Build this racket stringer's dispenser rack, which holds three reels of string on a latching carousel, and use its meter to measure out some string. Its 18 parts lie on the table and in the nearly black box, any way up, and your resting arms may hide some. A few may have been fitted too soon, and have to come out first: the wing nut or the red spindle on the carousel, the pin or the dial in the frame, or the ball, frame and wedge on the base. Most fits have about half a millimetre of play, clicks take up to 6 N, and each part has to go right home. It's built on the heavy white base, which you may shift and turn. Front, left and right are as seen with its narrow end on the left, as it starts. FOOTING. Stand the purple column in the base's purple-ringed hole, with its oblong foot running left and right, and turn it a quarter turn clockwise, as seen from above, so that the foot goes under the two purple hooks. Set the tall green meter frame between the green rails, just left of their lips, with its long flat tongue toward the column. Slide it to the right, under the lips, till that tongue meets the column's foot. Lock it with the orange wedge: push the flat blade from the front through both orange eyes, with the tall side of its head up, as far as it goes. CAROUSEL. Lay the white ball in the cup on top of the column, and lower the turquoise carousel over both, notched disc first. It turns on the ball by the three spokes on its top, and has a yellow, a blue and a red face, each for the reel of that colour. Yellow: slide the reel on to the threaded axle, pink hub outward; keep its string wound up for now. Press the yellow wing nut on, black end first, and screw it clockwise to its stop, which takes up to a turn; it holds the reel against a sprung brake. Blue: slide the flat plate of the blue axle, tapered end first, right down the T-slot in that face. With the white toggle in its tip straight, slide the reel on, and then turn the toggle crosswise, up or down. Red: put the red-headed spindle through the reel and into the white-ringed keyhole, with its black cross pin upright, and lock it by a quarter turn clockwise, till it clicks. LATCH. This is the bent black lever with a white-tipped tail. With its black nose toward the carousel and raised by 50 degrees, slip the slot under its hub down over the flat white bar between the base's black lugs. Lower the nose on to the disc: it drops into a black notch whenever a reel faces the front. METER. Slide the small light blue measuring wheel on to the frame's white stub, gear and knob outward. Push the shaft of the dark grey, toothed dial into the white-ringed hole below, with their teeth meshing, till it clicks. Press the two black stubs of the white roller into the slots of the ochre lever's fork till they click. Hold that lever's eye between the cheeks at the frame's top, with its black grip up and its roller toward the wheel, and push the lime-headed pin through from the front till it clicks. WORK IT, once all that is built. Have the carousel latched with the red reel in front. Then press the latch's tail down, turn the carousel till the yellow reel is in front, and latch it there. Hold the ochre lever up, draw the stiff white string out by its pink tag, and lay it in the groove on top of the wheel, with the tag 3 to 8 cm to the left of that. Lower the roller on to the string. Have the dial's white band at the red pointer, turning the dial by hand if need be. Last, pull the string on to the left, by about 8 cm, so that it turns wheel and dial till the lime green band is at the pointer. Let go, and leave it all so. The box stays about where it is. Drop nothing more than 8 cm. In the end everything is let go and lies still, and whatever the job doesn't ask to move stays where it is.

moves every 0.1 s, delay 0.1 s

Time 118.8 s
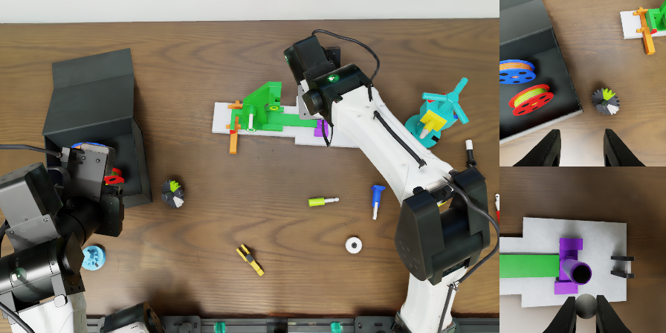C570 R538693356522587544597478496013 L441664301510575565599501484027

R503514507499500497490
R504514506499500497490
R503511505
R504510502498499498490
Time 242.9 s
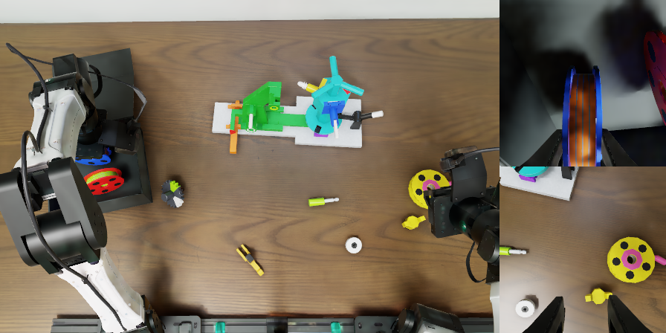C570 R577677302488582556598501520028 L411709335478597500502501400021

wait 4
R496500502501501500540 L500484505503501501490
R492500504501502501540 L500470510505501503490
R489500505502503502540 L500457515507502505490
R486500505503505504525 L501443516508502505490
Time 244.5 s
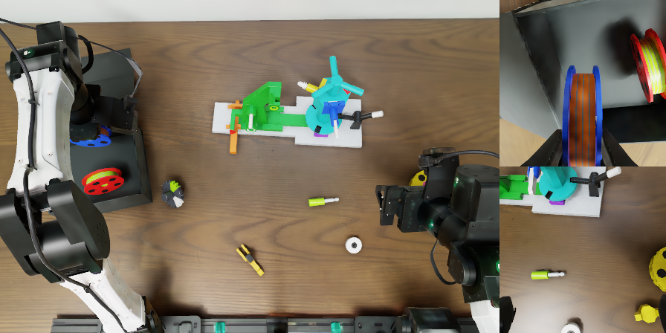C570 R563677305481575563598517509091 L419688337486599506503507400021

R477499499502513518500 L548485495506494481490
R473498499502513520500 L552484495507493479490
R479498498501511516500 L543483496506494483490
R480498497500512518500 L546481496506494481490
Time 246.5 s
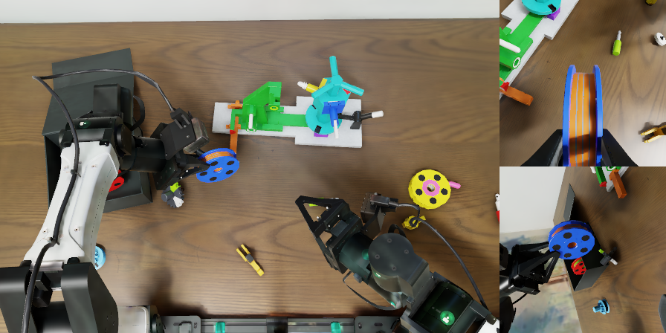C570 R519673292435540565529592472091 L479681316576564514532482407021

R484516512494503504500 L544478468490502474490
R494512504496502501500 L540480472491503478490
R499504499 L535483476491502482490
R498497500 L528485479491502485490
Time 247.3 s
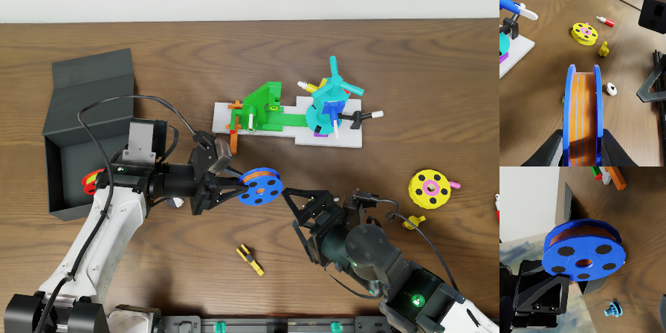C570 R514678296436542564523590464091 L496680306591540509523466409021

R500498500 L515488489496502494490
R500498500 L515489489496502494490
L515489489497503495490
L513489490497503495490
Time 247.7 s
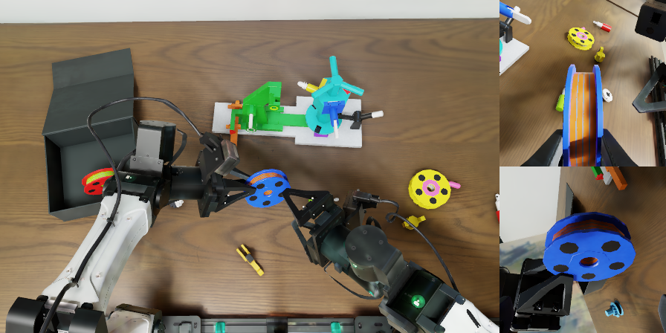C570 R514677296436541564523591464091 L500680305592538508523464410021

L510488491498503496490
L507488492498502496490
L506488493500503497490
L506488493500503497490
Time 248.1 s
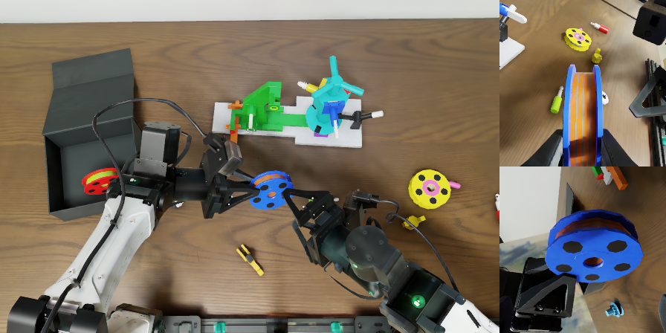C570 R514677296436541564522591464091 L501680305593537508523461411021

L506488493501503497490
L505489494500503497490
L504492496500502498490
L502495499
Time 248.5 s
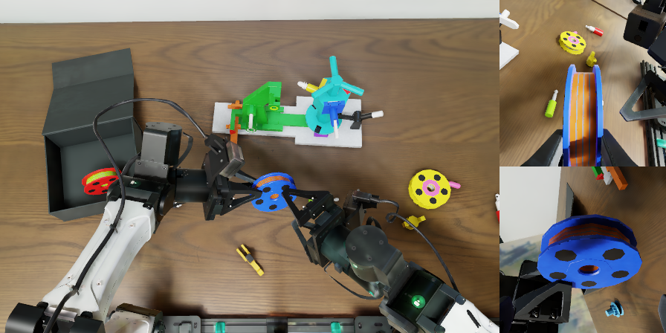C570 R514677296436541564522591464091 L502678303593535506520461410021

L501496500
L500497501
L500497502
L500497502
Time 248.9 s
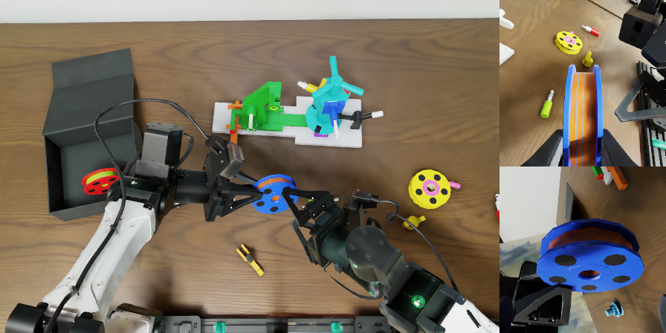C570 R514677296436541564522591464091 L502678303594535505519460410021

L500497502
L500498502
L500499502
hold
hold
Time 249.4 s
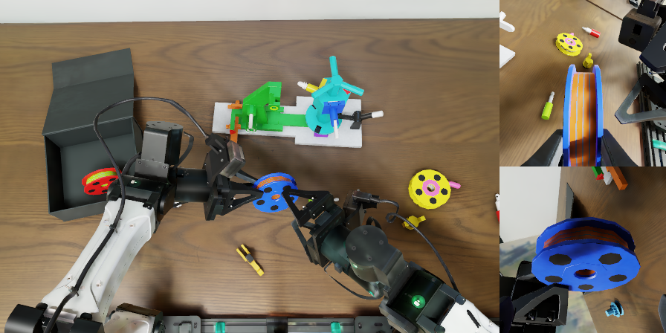C570 R514677296436541564522591464091 L502677303594534505519461410021

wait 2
R497501503500498498500
R494503506501497496500
R492502507501497495500
R494500506501497496500
R493495507503497497500
R492491509503497497500
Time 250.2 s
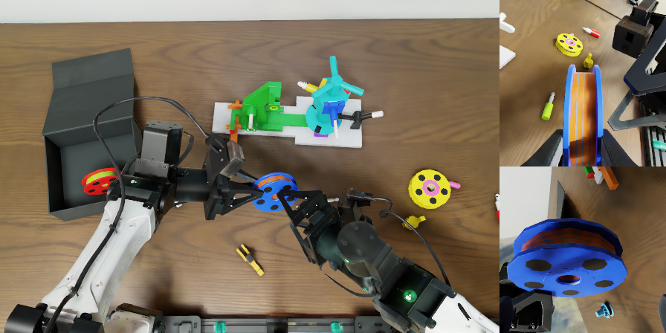C570 R513681296436545562528589464091 L502677303594534505519461410021

R491490510504497497500
R492491510503497497500
R494491509503497498500
R496490507503498499500
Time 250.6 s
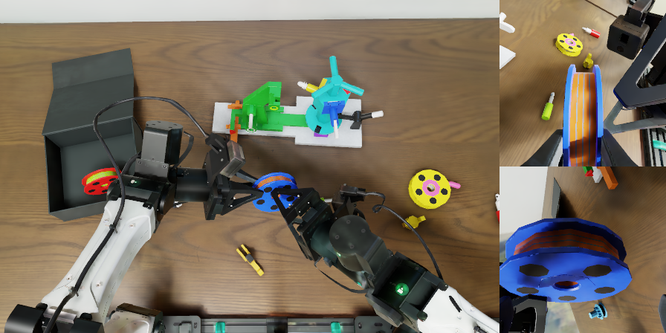C570 R511682297436547561532588465091 L502677303594534505519461410021

R497489506503499500500
R497489506
R497489506
R497489506
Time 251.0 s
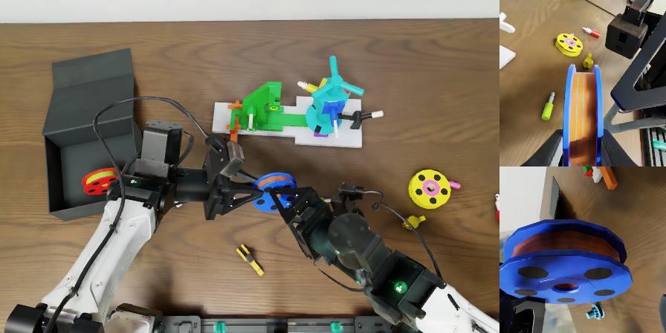C570 R511682298436548561534588467091 L502677303594534505519461410021

R498491505
R499495503
R500498501
hold
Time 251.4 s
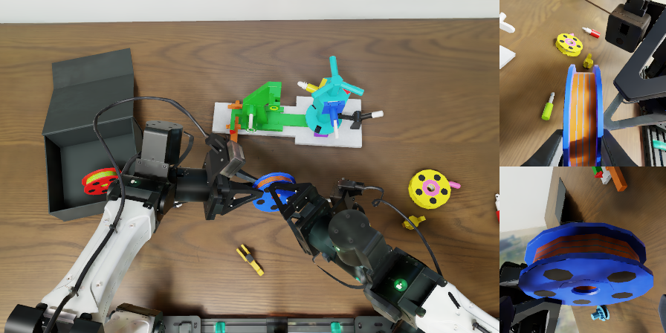C570 R510679299436546561533589468091 L502677303594534505519461410021

R497502503
R496503505
R495504505
R495504505
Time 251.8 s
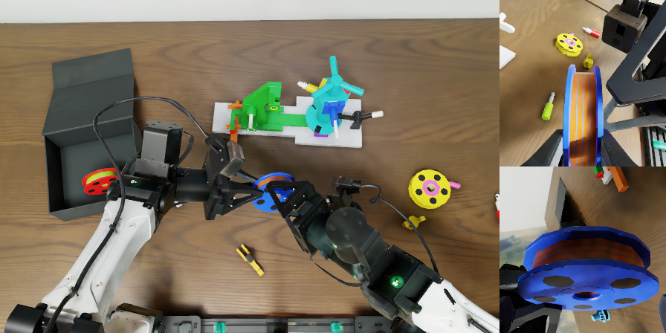C570 R509680300436546561534589468091 L502677303594534505519461410021

R494504505
R494504505
R496503504
R498501502
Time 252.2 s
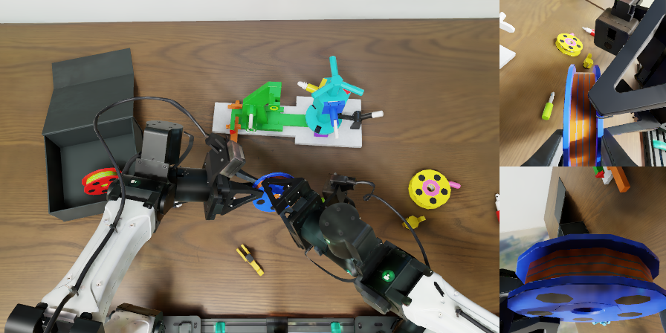C570 R507681302436546561533589468091 L502677303594534505519461410021

hold
hold
hold
R500500500500500500460
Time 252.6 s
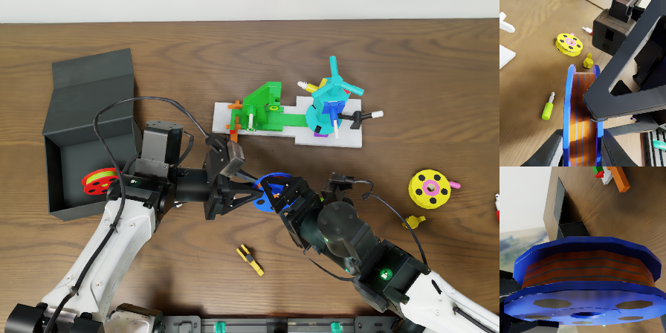C570 R507682302436546561534589468091 L502677303594534505519461410021

R500500500500500500460
R499499500500500501460
R499499500500500501460
R500499500500500501460
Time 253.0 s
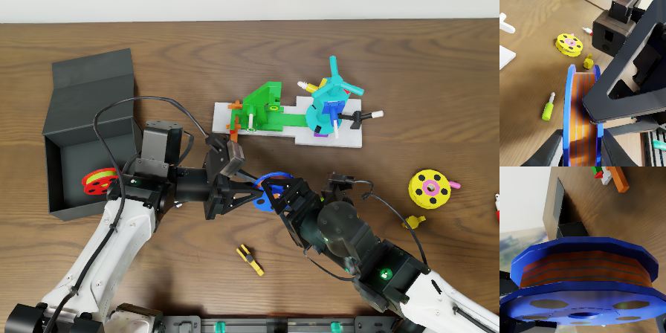C570 R507682302436547561534588468085 L502677303594534505519461410021

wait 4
L499498501500499500490
L497496503501499499490
L498496503501499499514
L499497502501500499514
L499497501501500499512
R502504499 L499497501
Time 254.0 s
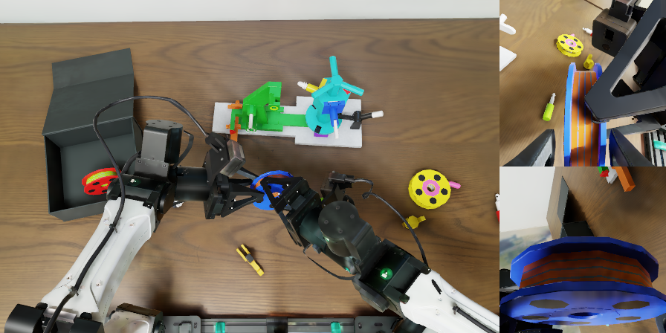C570 R506681303435545561532589469085 L502677303594534505519462410034

R502504499 L499497501
R502504499 L499497501
R502504499 L500499499500500500500
R501503499 L501501498
R501502499 L501501498
R501502500 L501501498
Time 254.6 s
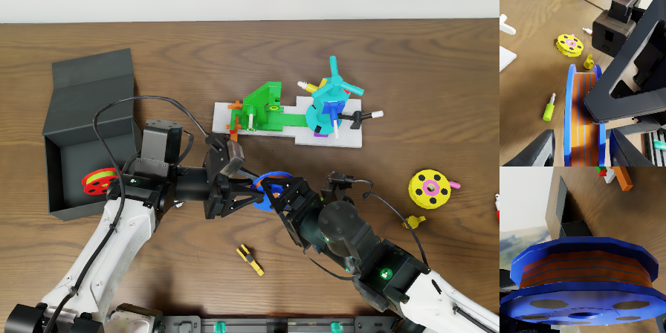C570 R507681302435546561533589468085 L502677304594534505519462410034

L501502497
L501502497
L501502497
L501502497
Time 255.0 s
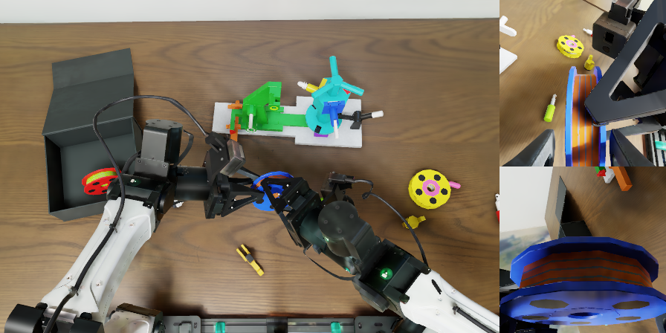C570 R507681302435546561533589468085 L503677304594534506519462409034

L500502497
L500503497
L499503497
L499502498
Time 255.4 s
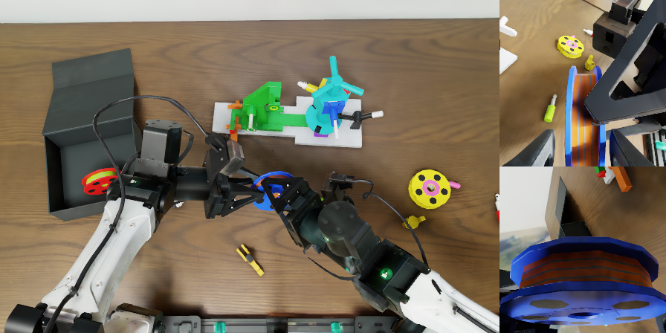C570 R507681302436546561533589468085 L503677304594534506519462409034

hold
hold
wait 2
L490491504501500499500
L480480509504499498500
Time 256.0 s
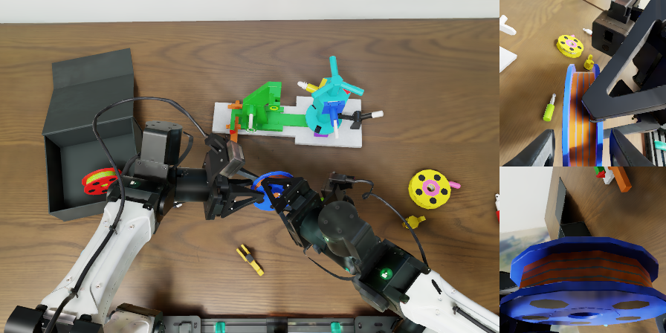C570 R507681302436546561533589468085 L502677303594535505520460410034

L480472514509499496500
L477472516512501495500
L473481510507502496500
L473481511509498504500
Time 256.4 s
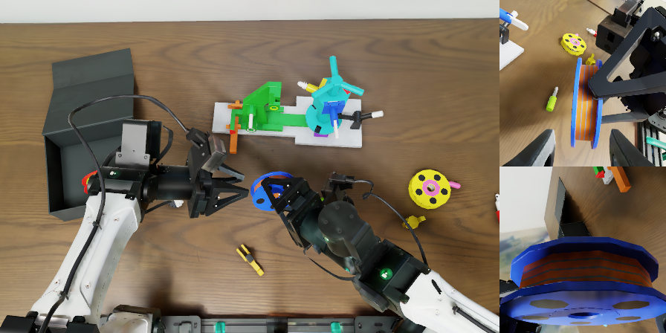C570 R507682302436546561533589468085 L496674304593535508523457413034

L476478513513495511500
R507512502500500496490 L478475508511490516500
R514524504501500493490 L477476502508486519500
R520525512505500491490 L475482499503483519500
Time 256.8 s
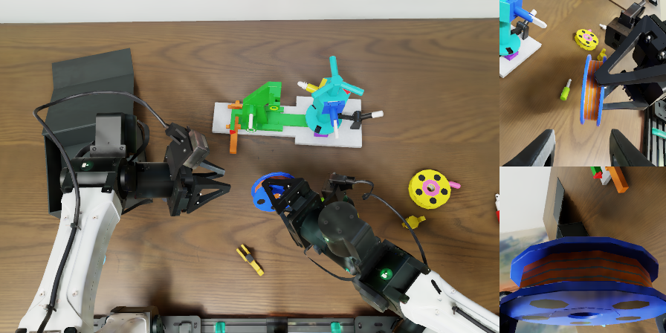C570 R508683303437547562534588468085 L487668304589544515533464413034

R522521518508498490490 L472487500499480518500
R524514523513497488490 L469491502498478517500
R526511525516496486490 L467493503498477516500
R529510524517495485490 L465497503497477515500
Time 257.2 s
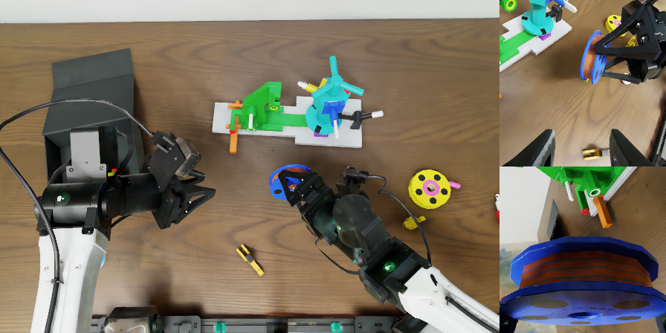C570 R516689310443545569540588475085 L480664301576558530554471421034

R531511522517496483490 L464501502496477515500
R532510518516496482490 L463508501495477515500
R532510516516496481490 L462512500495477514500
R534511514515496481490 L460514501495477514500
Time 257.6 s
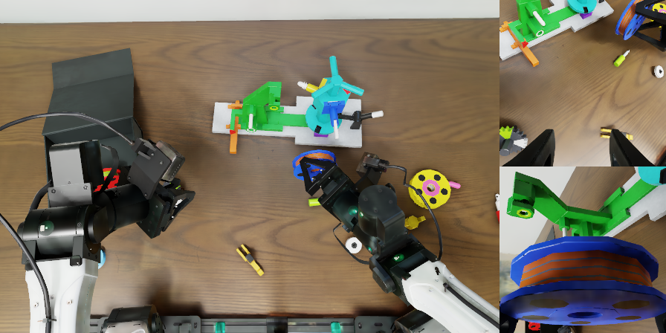C570 R527691318450540577550586489085 L471665300560568541571477434034

R534514511513497480490 L458516501495477513500
R523514516509497484490 L456517502495476513500
R511510521506496489490 L456517502496477512500
R503506517502496493490 L466512502497483509500
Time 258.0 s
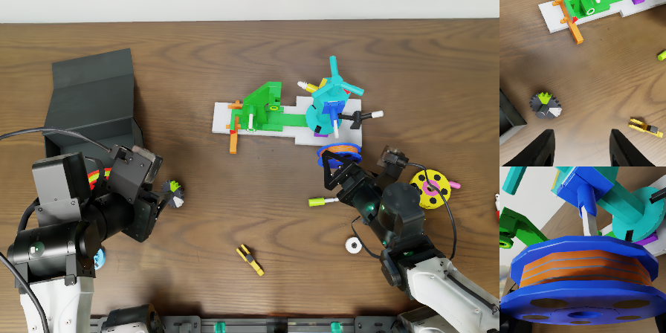C570 R540695325459536584565576500085 L458669300538577552588487455034

R498497512502496497490 L470511503498485508500
R495487510505496499490 L473510504499486507500
R495489509504497500490 L474509503499487507500
R496490508503497500490 L476508502499488506500
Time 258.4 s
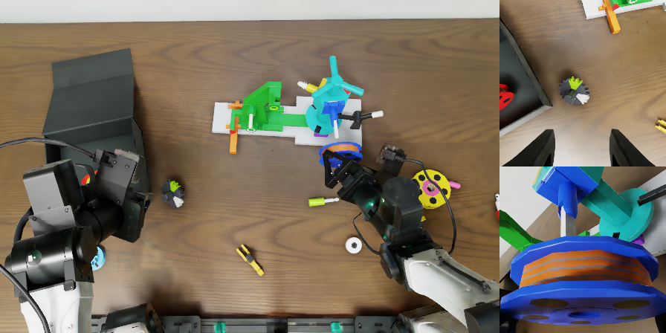C570 R541698326459538583569573500085 L450673300524580555595493469034

R496490508503498501490 L480508503499490505500
R497491506502498501490 L483507503499492504500
R498496503 L486507503499493503500
R499498502 L487507504499493503500
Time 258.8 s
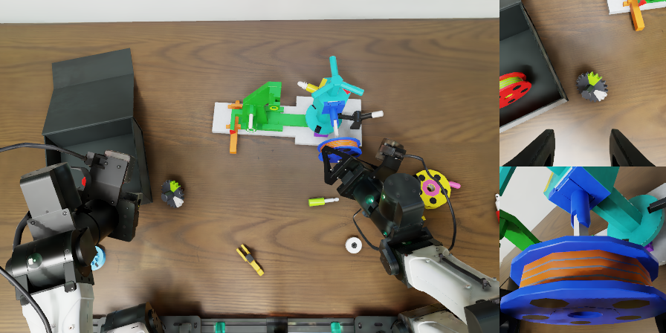C570 R540696328458536583568573503085 L445674300517581557597497476034

L487507504499493503500
L487507503499493503500
L489505502499495502500
L492503502499496502500
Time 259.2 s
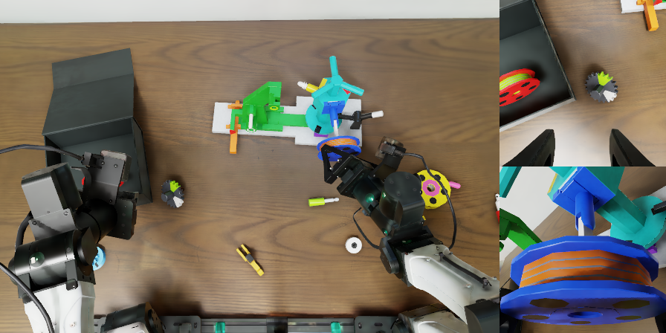C570 R540695328457536583568573504085 L443677301512581557598499481034

L494501502499497502500
L495501502
L495501502
L496500502
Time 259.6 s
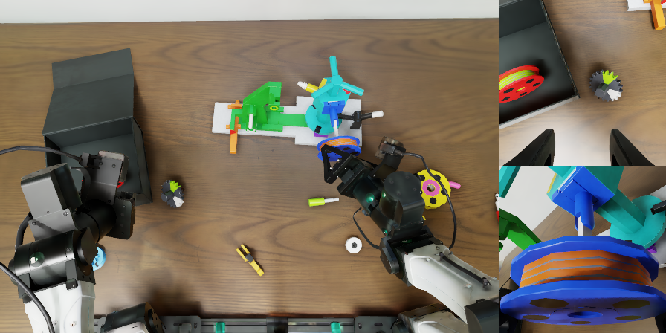C570 R540695328457536583568573504085 L442677301510582557599500484034

L497500502
L498500502
L498500502
L499499502
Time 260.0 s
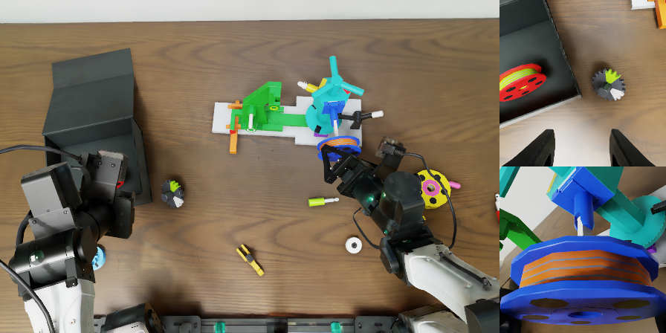C570 R540695328457536583568573504085 L441677301509582556599500484034

hold
hold
L500498501
L500498501
L500498501
L500498501
L500498500
L500498500
L500498501
L500498501
L500498500
L500498500
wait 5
R500501503
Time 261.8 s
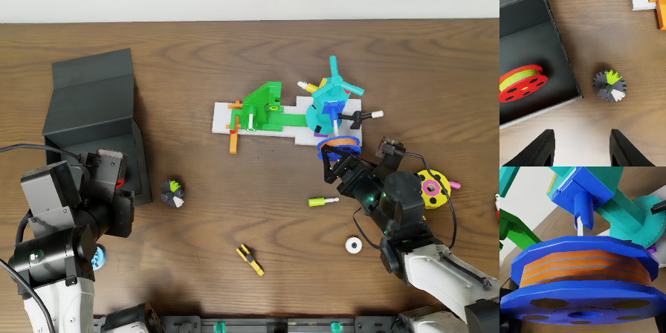C570 R540695328457536583568573504085 L441677301508582556599501485034

R500501506501499500490
R500501508
R499499506
R499498504
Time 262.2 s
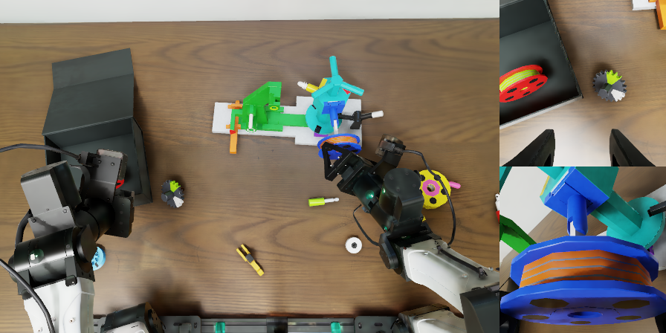C570 R540696330457536583568573503085 L441677301508582556599501485034

R499497502
R499497501
R499497500
R499497500
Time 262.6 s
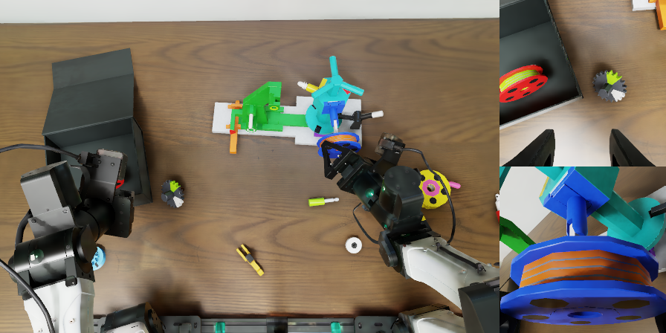C570 R540696331457536583568573503085 L441677301508582556599501485034

hold
hold
hold
hold
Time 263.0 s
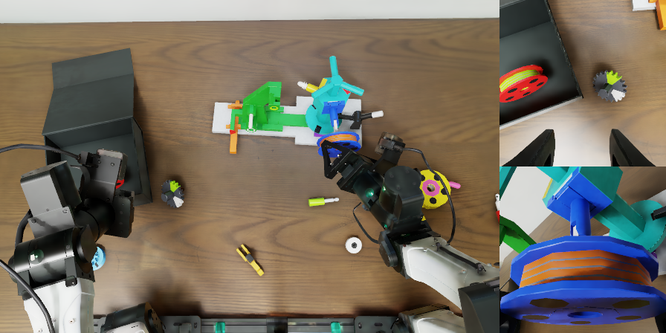C570 R540696331457535583568573504085 L441677301508582556599501485034

hold
R499500502
R499500504
R499500506
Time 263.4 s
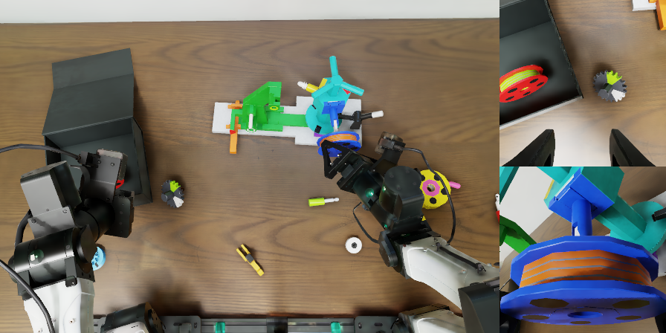C570 R540696331457535583568573505085 L441677301508582556599501485034

R499501508
R499500507
R500501504
R501501502
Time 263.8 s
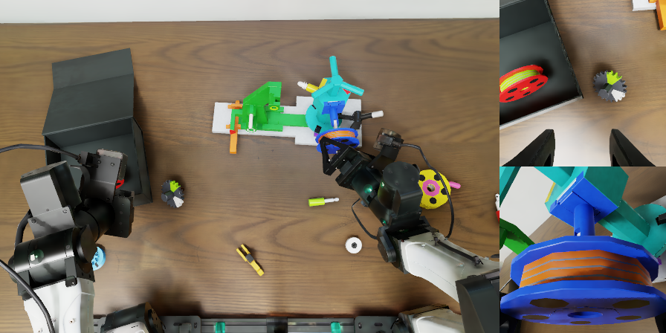C570 R539695333456535583568573505085 L441677301508582556599501485034

R501501502
R501501502
R501501502
R501501501
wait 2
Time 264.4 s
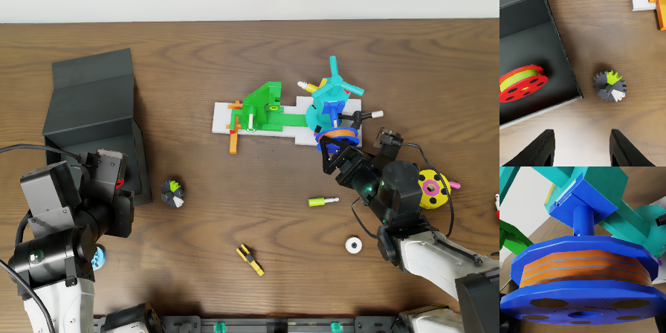C570 R540696333456535583568573505085 L441677301508582556599501485034

hold
R500500504
R500500507
R499500508
R499500507
R499500507
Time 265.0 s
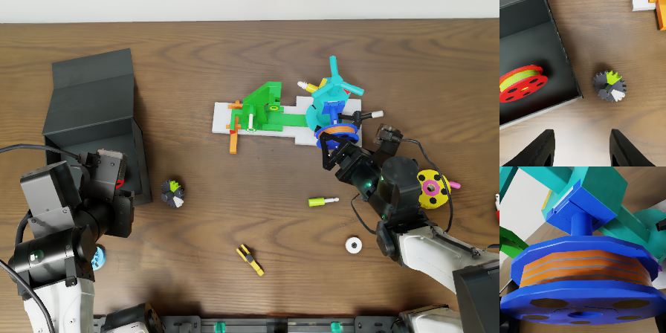C570 R540696335457535583568573505085 L441677301508582556599501485034

R499500508
R500500505
R500499502
hold
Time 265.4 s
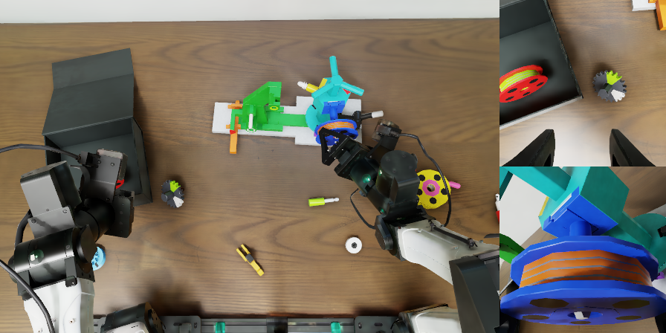C570 R539696338457536583568573504085 L441677301508582557599501485034

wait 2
R500499502
R500498504
R500499507
R499500508
R499502505
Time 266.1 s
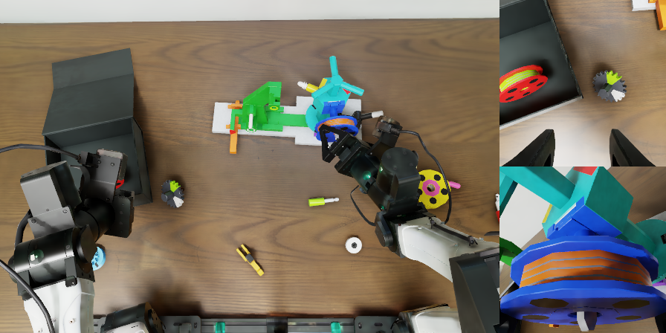C570 R539695339457535583568573505085 L441677301508582557599501485034

R499501502
hold
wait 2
R500500502
R500499505
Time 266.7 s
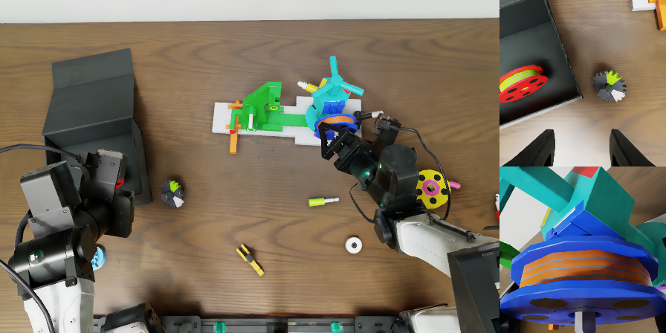C570 R539695340456535583568573505085 L441677301508582557599501485034

R501498507
R501498508501500500490
R500498507
R500499507
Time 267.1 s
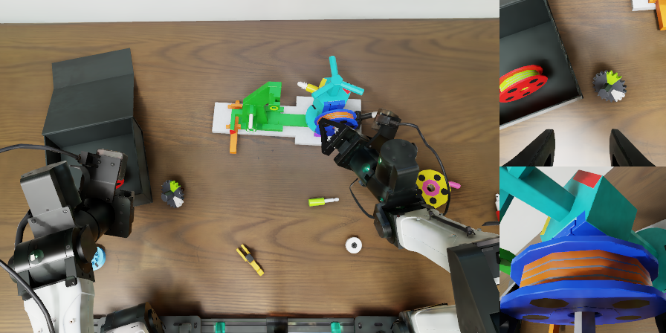C570 R539695343457535583568573505085 L441677301508582557599501485034

R500498508
R500498509
R500498507
R500498507
